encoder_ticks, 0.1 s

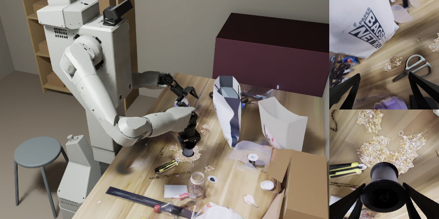R joints -60 -31 92 91 22 -19 73, 511 -25 92, -1 0 -100, 71 70 -1, 67. L joints -24 10 1 -128 -33 47 26, 452 257 193, 79 3 -62, -30 -85 -43, 90. Camera 884 -1454 1347, -28 78 -56, 94 34 0
1366,1694,3093,3083,2297,1835,2881,67,1771,2163,2059,588,1676,2582,2348,90

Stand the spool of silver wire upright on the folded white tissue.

1372,1637,3090,3129,2316,1890,2878,57,1767,2162,2060,587,1676,2579,2346,89
